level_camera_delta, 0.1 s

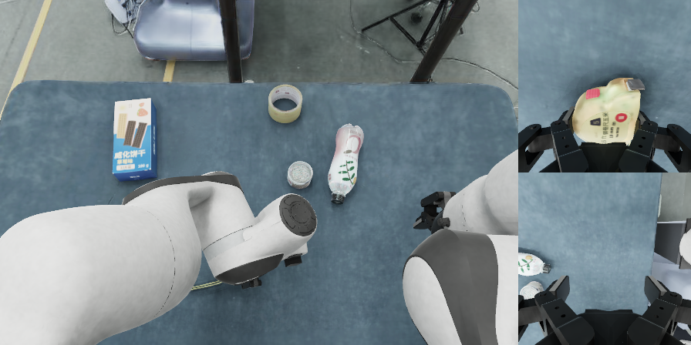R 250 571 108, -1 100 -2, -3 -2 -100, 85. L -57 844 144, -34 94 -6, 18 1 -98, 61. Camera 867, -1 92 40, 100 1 0

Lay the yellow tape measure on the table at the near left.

L500500500500500500460
